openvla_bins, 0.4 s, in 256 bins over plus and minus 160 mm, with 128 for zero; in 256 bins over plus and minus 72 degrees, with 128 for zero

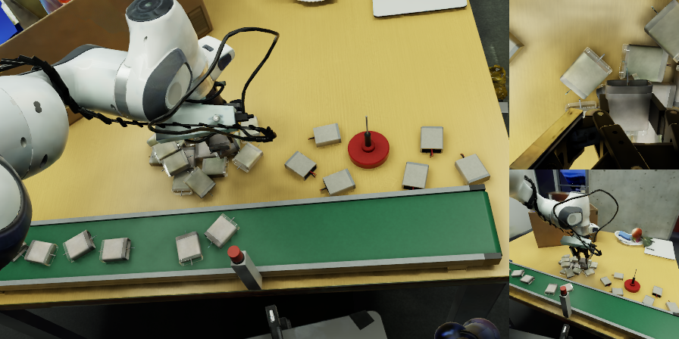R -69 -62 1013, 23 49 84, -97 16 17, 40. Camera 871, -22 -50 -84

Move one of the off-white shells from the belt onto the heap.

128 128 128 128 128 128 2
